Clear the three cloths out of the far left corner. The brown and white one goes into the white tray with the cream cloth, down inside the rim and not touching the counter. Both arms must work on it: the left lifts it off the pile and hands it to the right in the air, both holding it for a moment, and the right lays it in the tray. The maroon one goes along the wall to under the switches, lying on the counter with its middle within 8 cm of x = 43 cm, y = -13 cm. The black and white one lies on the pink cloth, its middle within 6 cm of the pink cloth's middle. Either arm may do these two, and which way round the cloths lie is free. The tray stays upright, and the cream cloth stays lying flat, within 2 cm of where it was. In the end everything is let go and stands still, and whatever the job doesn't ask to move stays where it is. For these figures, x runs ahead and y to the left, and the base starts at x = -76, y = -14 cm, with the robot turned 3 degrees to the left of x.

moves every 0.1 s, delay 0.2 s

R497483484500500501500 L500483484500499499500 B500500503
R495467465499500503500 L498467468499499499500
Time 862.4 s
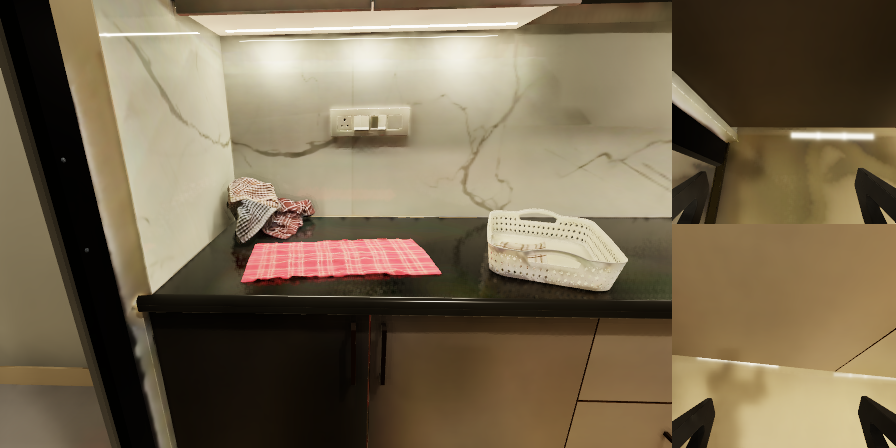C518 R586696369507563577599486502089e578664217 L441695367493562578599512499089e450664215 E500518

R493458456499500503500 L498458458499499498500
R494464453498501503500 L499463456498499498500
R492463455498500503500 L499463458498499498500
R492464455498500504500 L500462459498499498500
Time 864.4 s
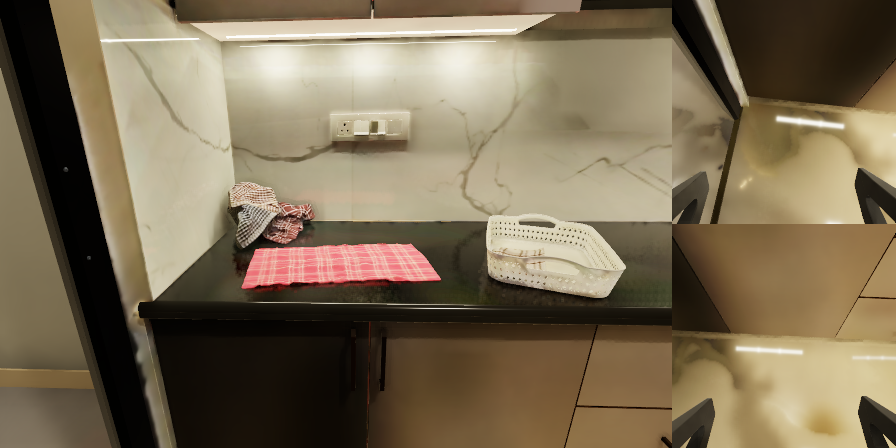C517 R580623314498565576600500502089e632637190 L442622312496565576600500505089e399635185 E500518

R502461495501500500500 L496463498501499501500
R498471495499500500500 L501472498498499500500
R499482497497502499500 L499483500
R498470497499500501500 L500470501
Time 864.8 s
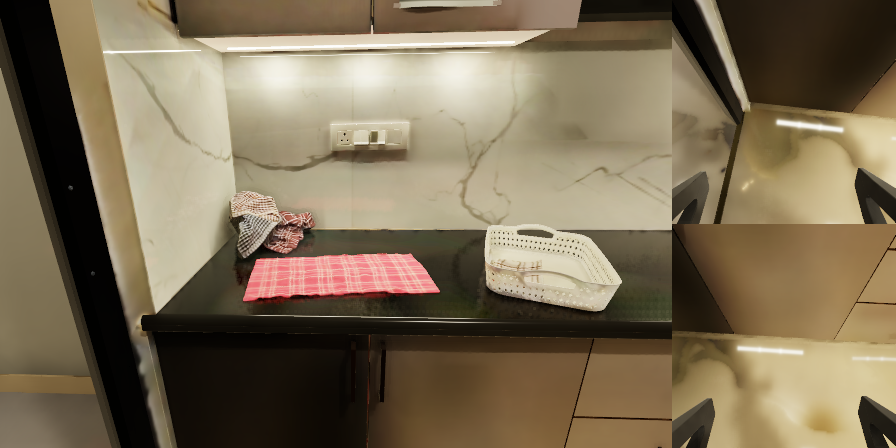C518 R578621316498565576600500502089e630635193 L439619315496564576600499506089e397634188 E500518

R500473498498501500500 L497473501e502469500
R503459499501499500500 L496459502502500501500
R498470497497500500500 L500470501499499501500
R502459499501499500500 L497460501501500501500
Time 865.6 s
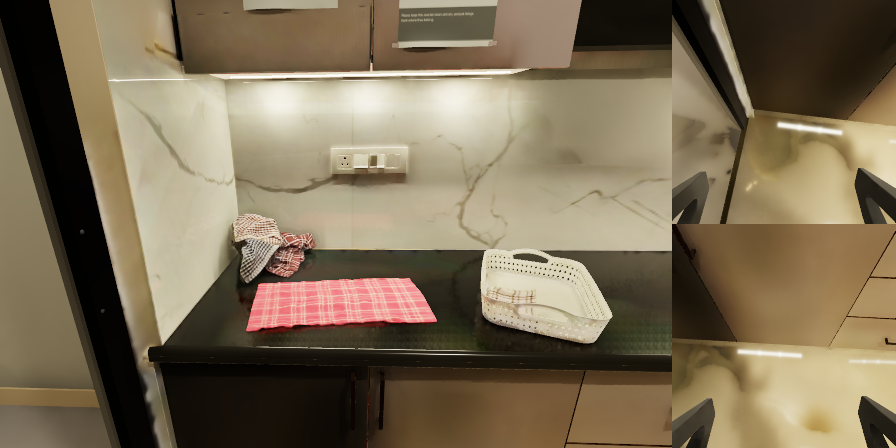C518 R581624312499565576600500501089e633636188 L442622312496565576600500506089e400636185 E500518

R504458500501500500500 L496459503501500501500
R498469498498501499500 L500470502498499500500
R500459498501499500500 L497459503501500501500
R499470498499499500500 L499469502498499501500
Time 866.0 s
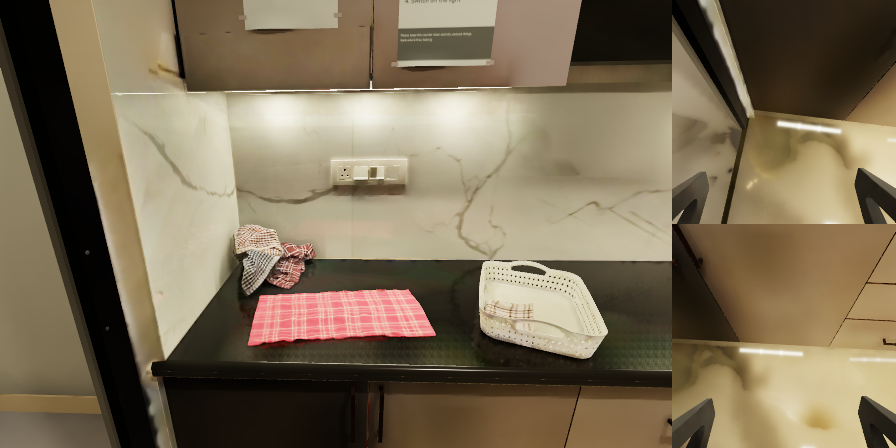C518 R581624313499565576600501501089e632636189 L441623313496565576600499506089e400636185 E500518

R501481499497502498500 L498482502498498502500
R498470498499500501500 L499469501500500501500
R499472499497501501500 L499472501499499500500
R503459500501500500500 L496460502501500501500
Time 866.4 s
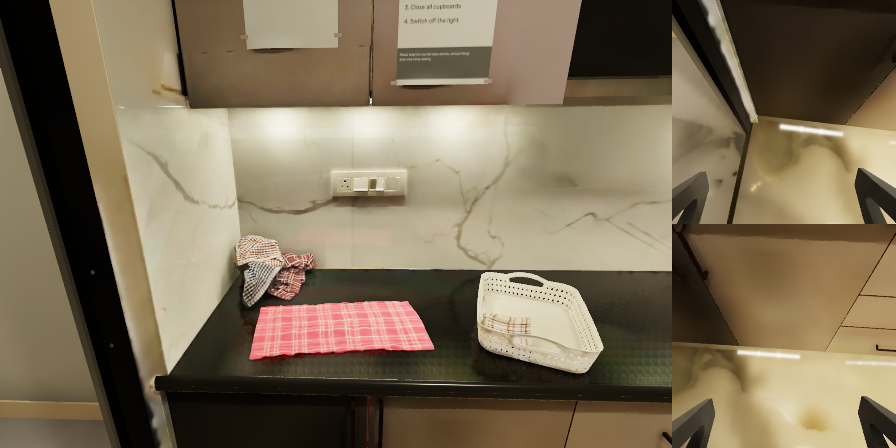C518 R579623312498566575600500502089e632635189 L441622312495565576600500507089e399635184 E500518

R499469498500500500500 L500470501498499500500
R500481499497502498500 L498482502
R499469498499500500500 L499469502
R499471499498501500500 L498472502e502469500
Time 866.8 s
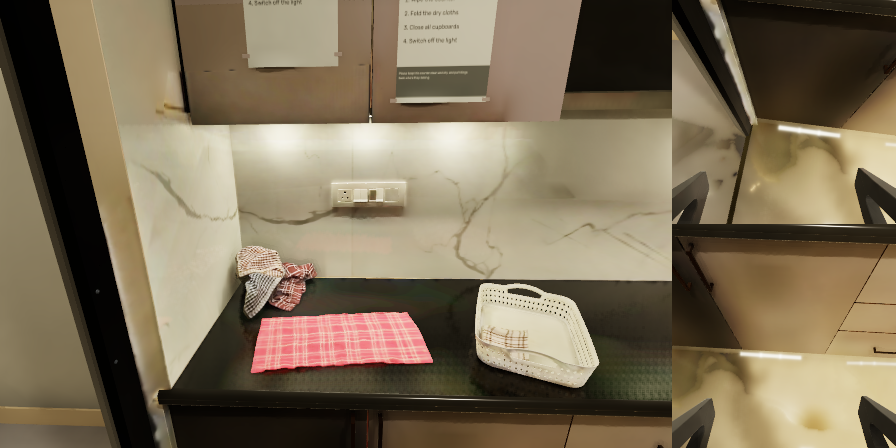C518 R579622312499565576600500501089e631635189 L440621313495565576600500507089e399634185 E500518

R502459499501499500500 L495459503502500502500
R498470498497500500500 L500469501499499501500
R502459499501499500500 L498459502501500500500
R499469498500500500500 L499469502498499501500
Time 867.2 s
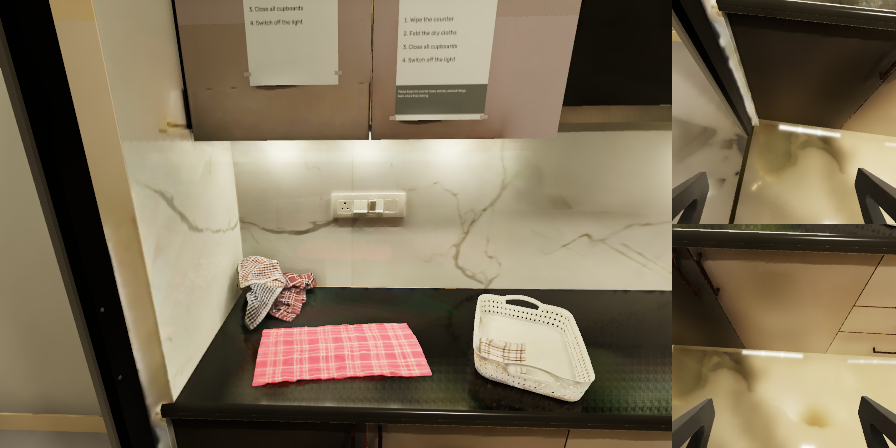C518 R579622313497566575600501503089e632635190 L439621312494565576600500509089e401634184 E500518

R500482499497502499500 L498482502498498502500
R499469498500500501500 L499470501500500501500
R500470499498502500500 L498472502499499500500
R503459499501500500500 L495460503501500501500
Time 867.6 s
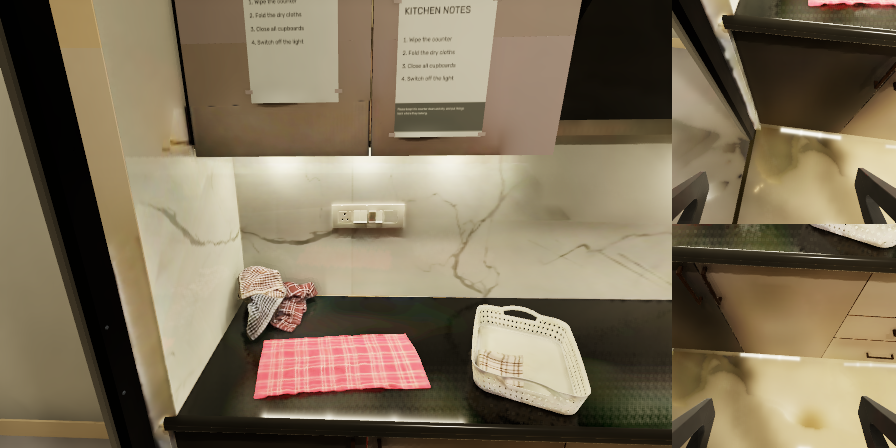C517 R579623314498566575600501502089e632634191 L440622315494565576600500508089e400635187 E500518

R498470498499499500500 L500470501498499500500
R500481500497501498500 L498482502
R498470498499500500500 L499469502
R500472499498501500500 L499472502e503470500
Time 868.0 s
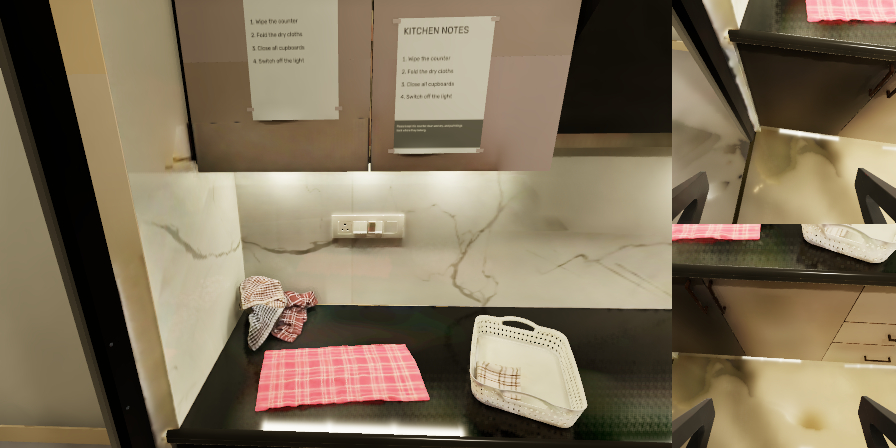C518 R579624312498565576600500502089e632636189 L439623313494565576600500508089e399636185 E500518

R503458499501500500500 L495459503502500502500
R498469498498501500500 L500469501499499501500
R501459499501499500500 L498460502502500501500
R498469498499499501500 L499469502499499501500
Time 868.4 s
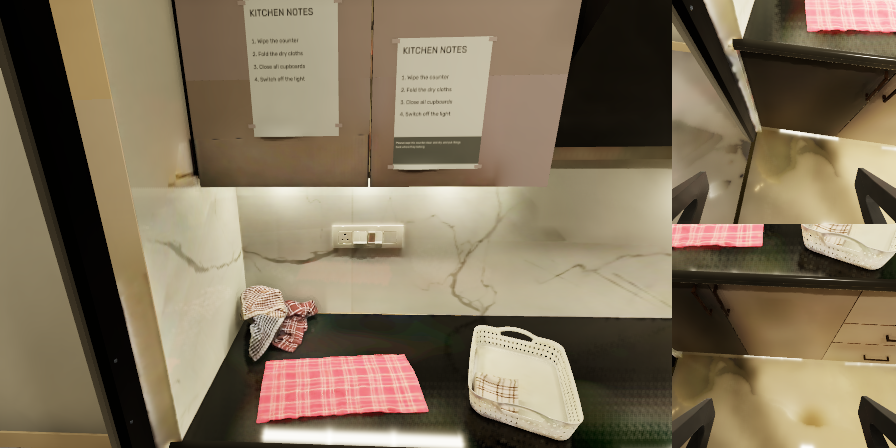C518 R577623315499566575600501501089e629635191 L437622317494565576600500508089e398635189 E500518

R501481499497502499500 L498482502
R500469498500500500500 L499469501
R499472499498501500500 L498472502
R503459500501500500500 L496459503502500500500
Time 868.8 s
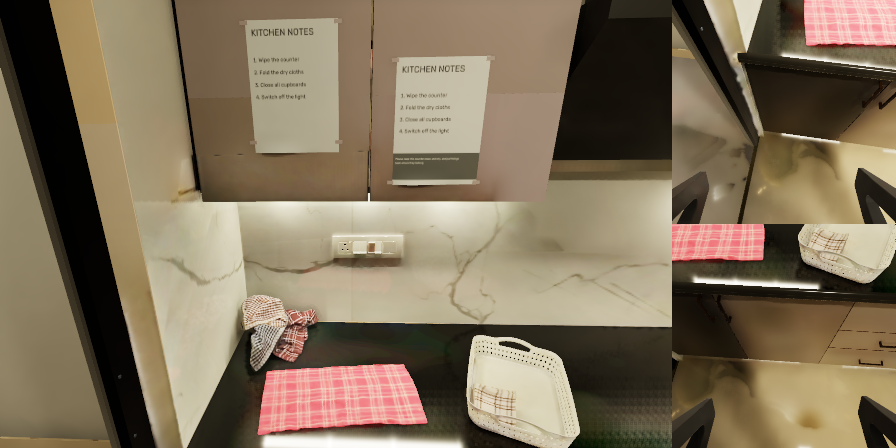C517 R579623311498566575600501502089e631634188 L439622313493565576600500509089e400635185 E500518

R498469498497501500500 L500470501499499500500
R502459499501499500500 L496460502501500501500
R498470498499499500500 L500470501498499501500
R500481499497502498500 L498482502498498502500
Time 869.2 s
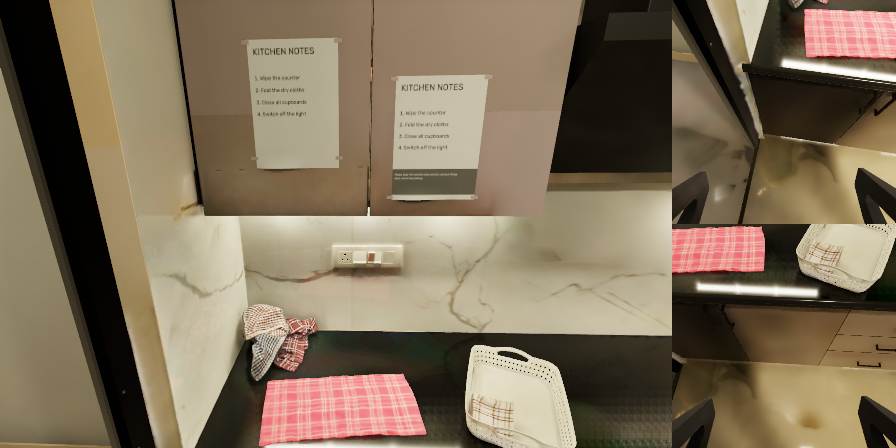C518 R578626312498565576600501501089e629639188 L437625315494564576600499509089e398640187 E500518

R499469498500500500500 L499470502500500500500
R499471499498501500500 L499473502498499500500
R502482500498502498500 L496483502499498502500
R498493498497501499500 L501493500
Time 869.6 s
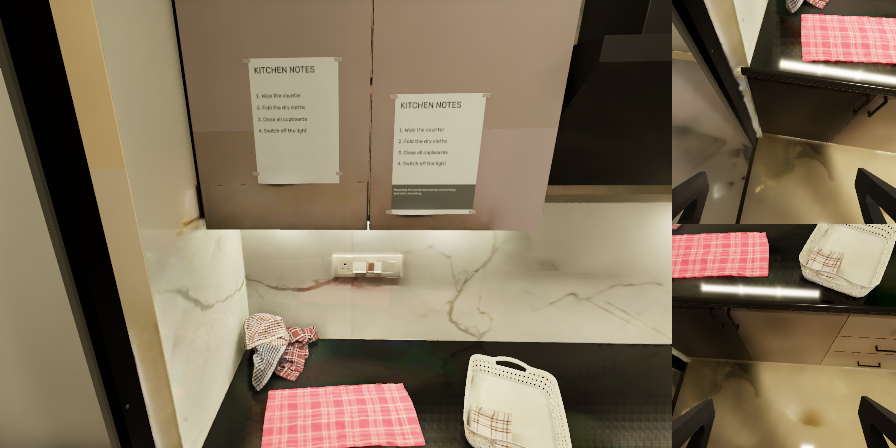C518 R579624312498566575600501502089e631636189 L438623314493565576599499510089e401637185 E500518

R500495498e501497499 L498495501e501499502
R501497499e503503500 L498499501e501507504
Re503506500 L498500501e501510506
Re504507501 Le501512506
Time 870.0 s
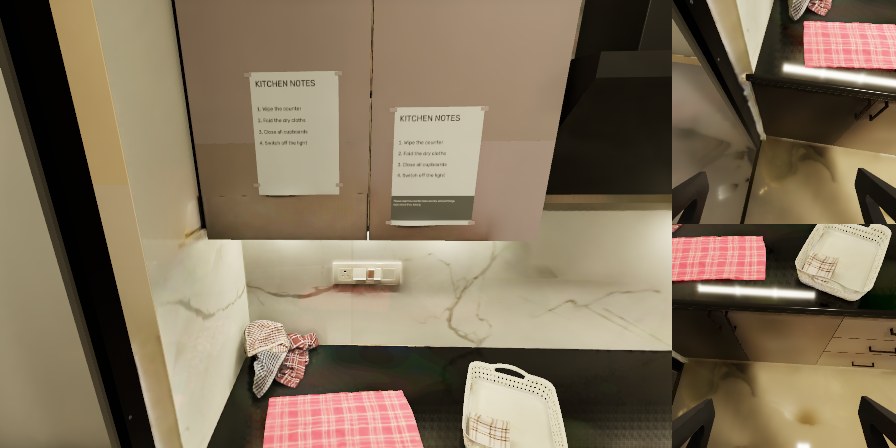C518 R578627314499566575600499502089e630638191 L437626316491564576599501511089e401638185 E500518

Re504508501 Le501513506
Re504508501 Le501514506
Re504508502 Le501514506
Re504508502 Le501514506
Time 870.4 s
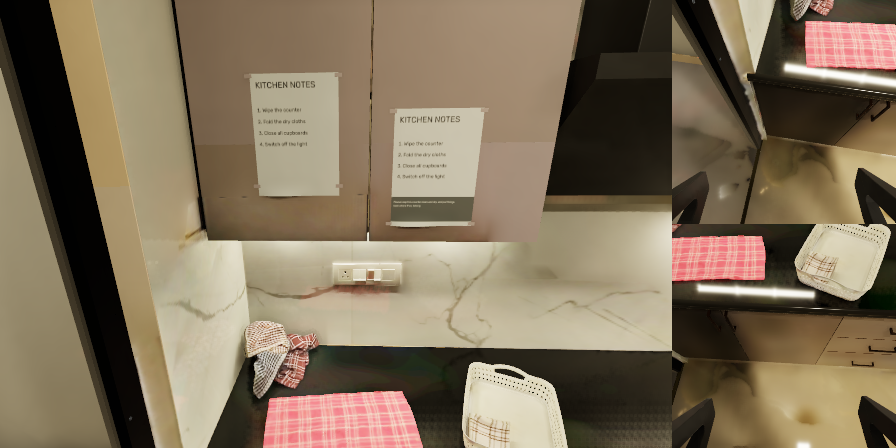C518 R578628314499567575600500502089e630638191 L437627316491564576599501512089e401638185 E500518

Re504508502 Le501514506
E500711
E500711
L500498500 E500664
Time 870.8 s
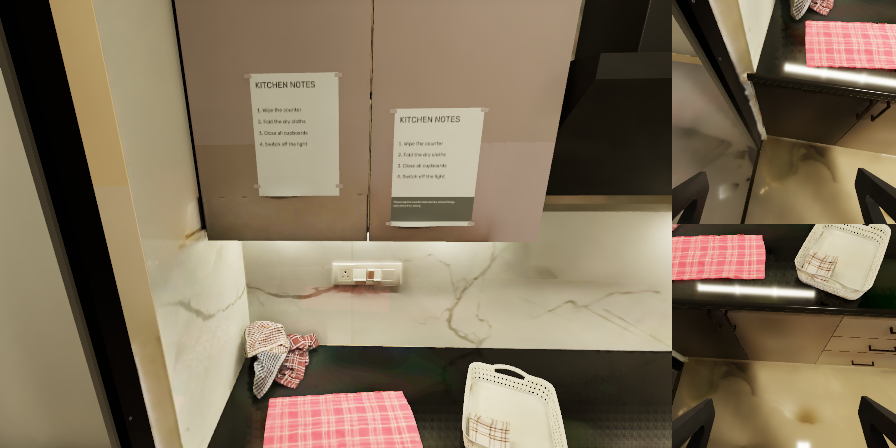C518 R578628314499567574600500502089e630638190 L437627316491564576599501512089e401638185 E500523

L500498500 E500590
E500521
L500498500
L500498500
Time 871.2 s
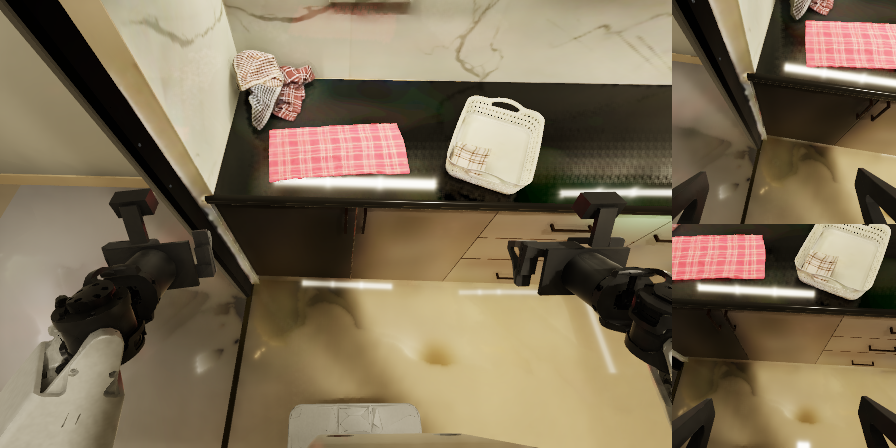C561 R577620309499567574600500501089e628630185 L436619311491564576599501511089e400630181 E500561

L500498500 B504498500
L500498500 B508495500
L500498500 B513493500
L500498500 B516491500
R500498500 B517490500
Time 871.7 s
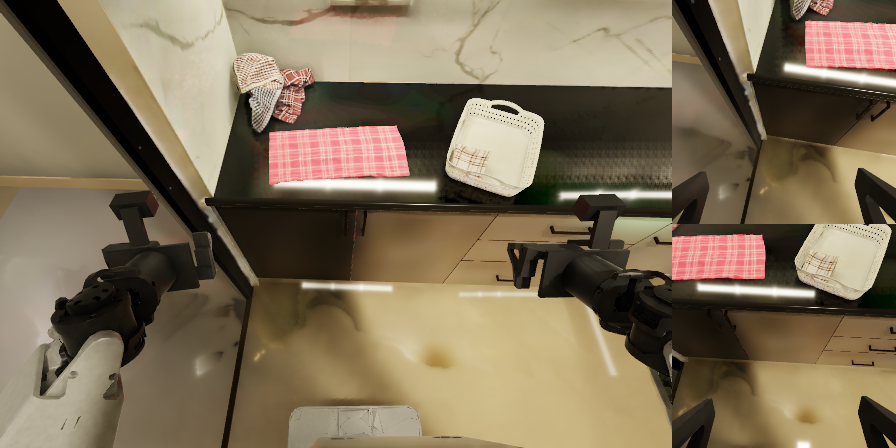C561 R577620309499567574600500501089e629630186 L436619312491564576599501511089e400630181 E500560

L500498500 B517489500
R500498500 L500498500 B517489500
B517489500
L500498500 B517490500
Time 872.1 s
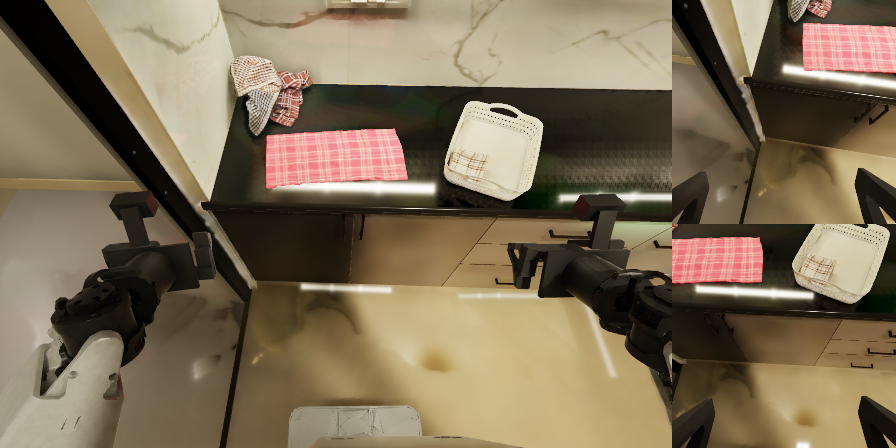C560 R579619308499567574600500502089e631628184 L438618310491564576599501512089e402628179 E500560

R500498500 L500498500 B518490500
B518490500
B518489500
B517489500
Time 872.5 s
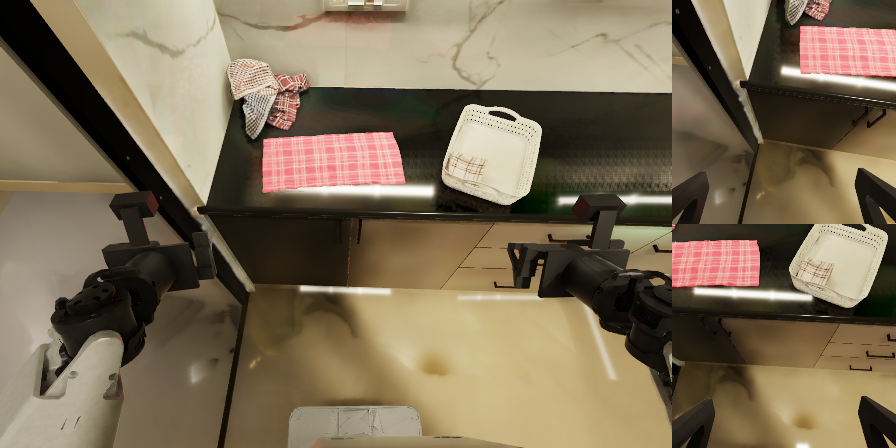C560 R576618310497567574600500504089e631628187 L435617308489564576599501514089e402628176 E500560

B517489500
B517490500
L500498500 B517490500
B518490500
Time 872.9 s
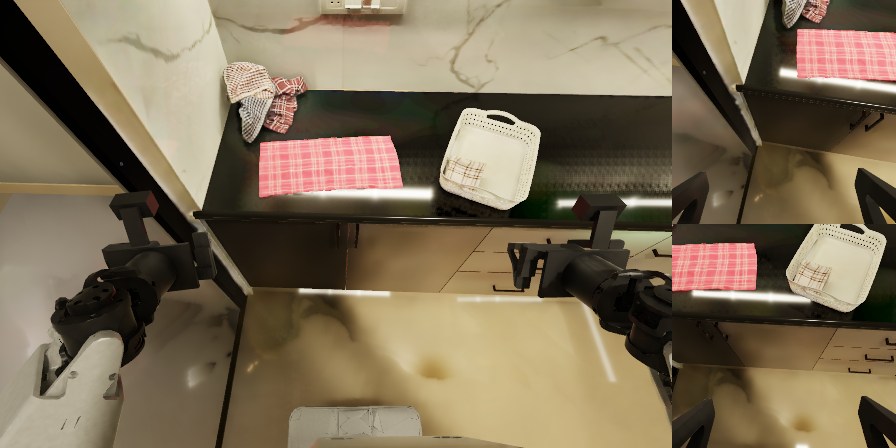C560 R582620311499567574600500502089e634630187 L441619312490564576599501512089e406630181 E500560

B518489500
B518489500
B517489500
B517489500
